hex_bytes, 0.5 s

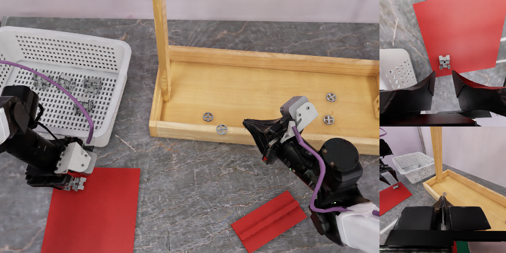R 117 681 373, -65 1 76, 76 0 65, 0. L -272 797 308, 45 89 -8, -16 -1 -99, 45. Camera 841, 0 88 47, 100 0 0

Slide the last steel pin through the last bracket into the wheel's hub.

800800800800800800FFF7C78078568148067FF75A
